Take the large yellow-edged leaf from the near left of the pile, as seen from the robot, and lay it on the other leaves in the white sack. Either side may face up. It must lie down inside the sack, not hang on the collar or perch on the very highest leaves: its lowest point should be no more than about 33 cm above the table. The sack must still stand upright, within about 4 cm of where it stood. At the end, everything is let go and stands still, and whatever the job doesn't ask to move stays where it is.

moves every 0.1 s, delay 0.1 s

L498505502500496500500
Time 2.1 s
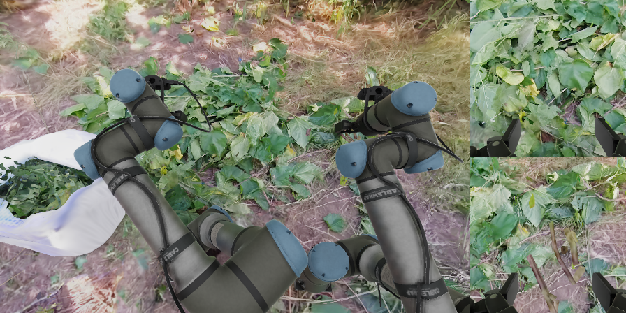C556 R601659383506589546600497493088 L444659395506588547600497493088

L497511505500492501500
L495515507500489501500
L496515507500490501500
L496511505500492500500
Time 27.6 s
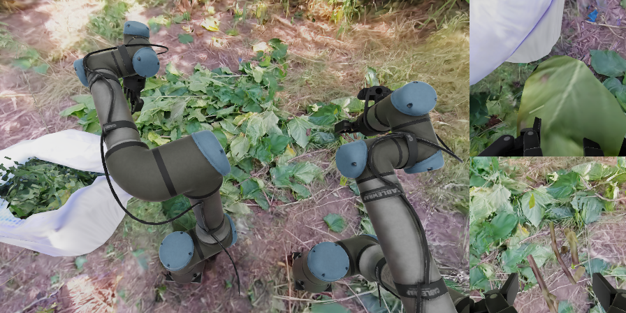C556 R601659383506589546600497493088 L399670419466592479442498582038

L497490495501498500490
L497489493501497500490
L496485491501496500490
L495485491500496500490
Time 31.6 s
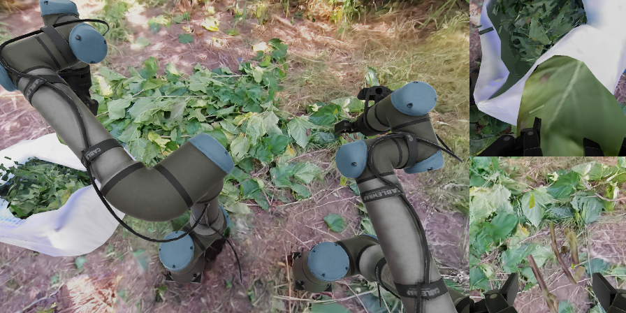C556 R601659383506589546600497493088 L381642378479594472417498555038

L495498484500497499490
L494498483500497500490
L494497484501497500490
L494497484501497500490
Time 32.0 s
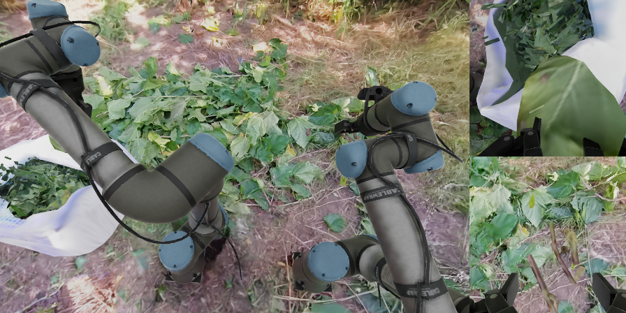C556 R601659383506589546600497493088 L379641374481594472415499552038

L496498489
L497499488500497500490
L496500488
L494500484500497500490
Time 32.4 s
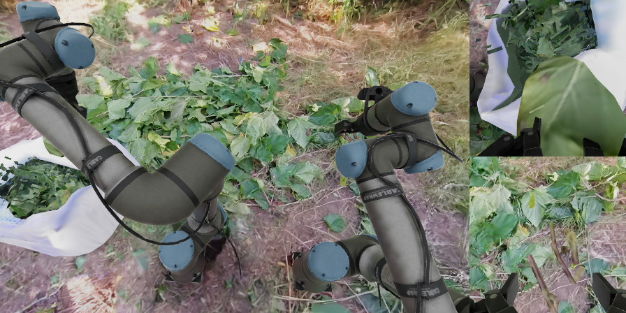C556 R601659383506589546600497493088 L377640369482594472413498550038

L493500484500497500490
L493499484500496500490
L494499484500497499490
L494500484501497499490
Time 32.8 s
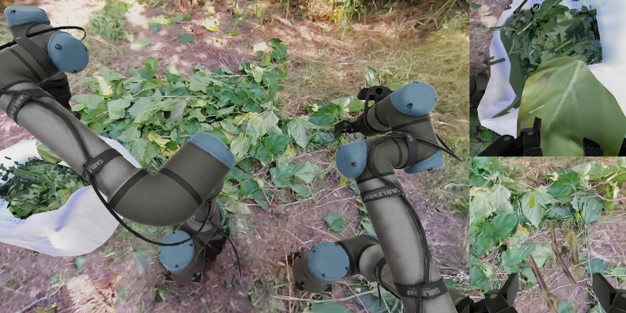C556 R601659383506589546600497493088 L375640364483594471411498546038

L494500484501497499490
L496500488
L496500489500498500490
L496502488500497500490
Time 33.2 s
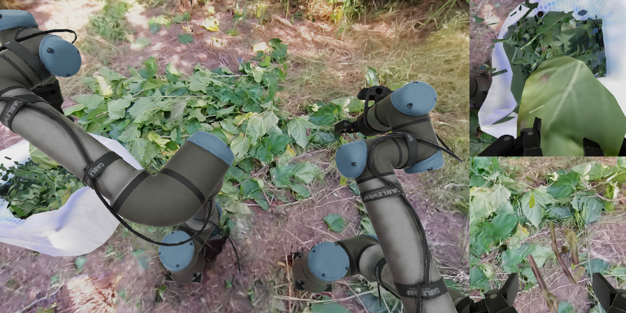C556 R601659383506589546600497493088 L373640359485595471410499543038

L493503485500496500490
L493503484500497500490
L493503485500497500490
L494503485501497500490
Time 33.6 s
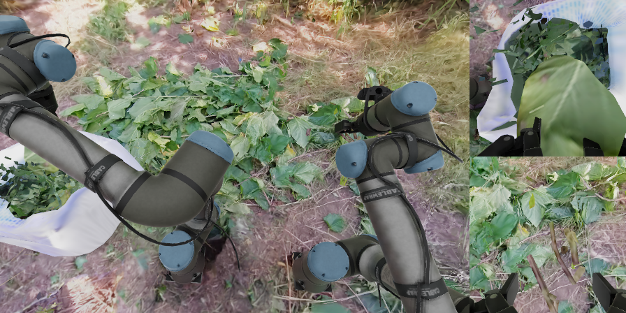C556 R601659383506589546600497493088 L370642354487595471408499540038

L493503485501496500490
L493503485501497500490
L495502489
L496504490
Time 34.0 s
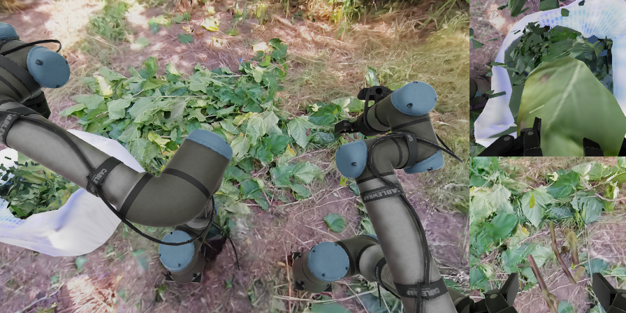C556 R601659383506589546600497493088 L368643349488595471407499536038

L495506490500499500490
L493508488
L492508488500498499490
L492508488
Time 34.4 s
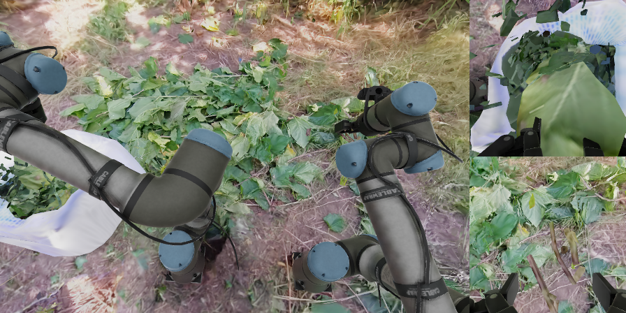C556 R601659383506589546600497493088 L366645345489595471406499535038

L492509488
L493510488500499500490
L493509487
L495505491
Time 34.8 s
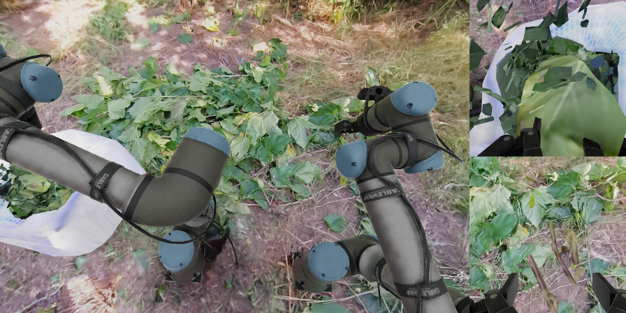C556 R601659383506589546600497493088 L363648341490595471406500533038

L495507493
L496510495
L494514493
L494513493
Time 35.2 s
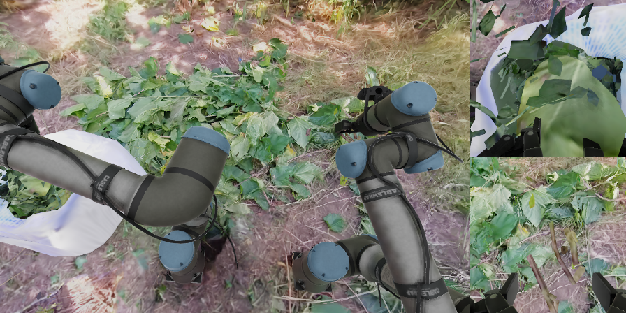C556 R601659383506589546600497493088 L361651339490595471406500533038

L494513493
L494513493
L494514493
L493514492
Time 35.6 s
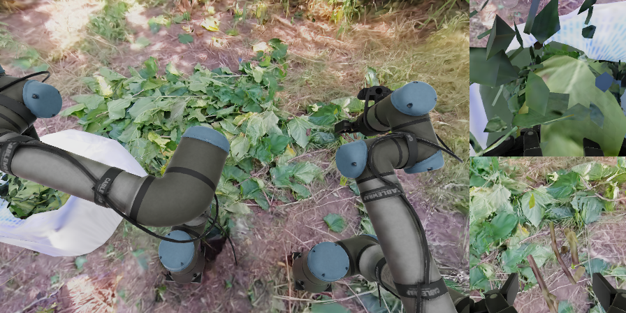C556 R601659383506589546600497493088 L358656336490595471406500533038

L496510495
L497510496
L497511497
L496515495
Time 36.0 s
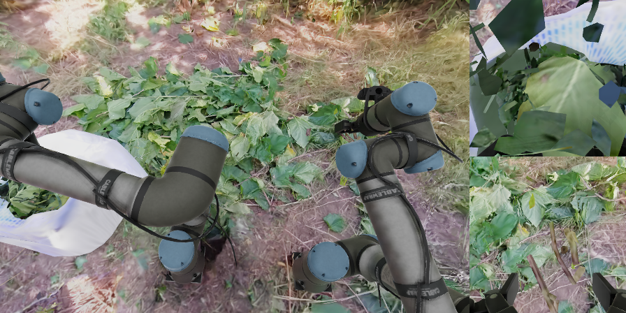C556 R601659383506589546600497493088 L357660335490595471406500533038

L496515495
L496515495
L496515495
L496515495
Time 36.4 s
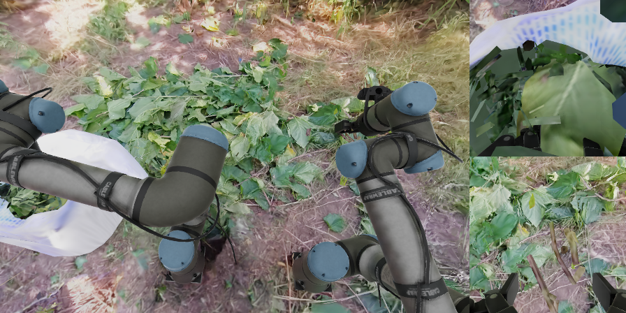C556 R601659383506589546600497493088 L355666333490595471406500533038

L496515496
L497511497
L498510497
L499511497
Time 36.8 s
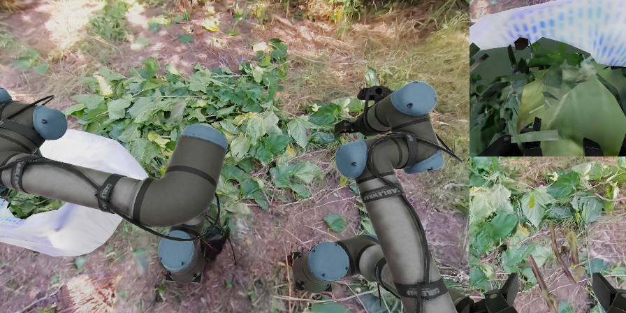C556 R601659383506589546600497493088 L354671332490595471406500533038

L499511497
L499510497
L499509497
L499509497
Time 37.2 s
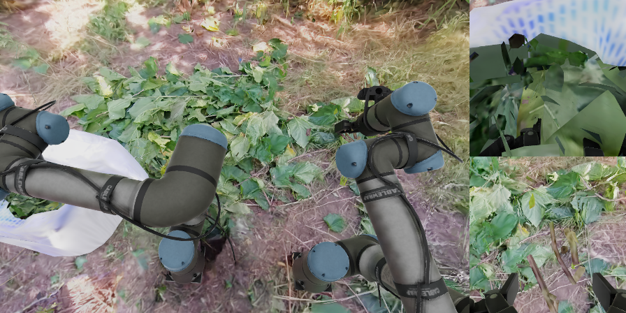C556 R601659383506589546600497493088 L353675331490595471406500533038

L499507497
L499506498
L499506498
L499506498
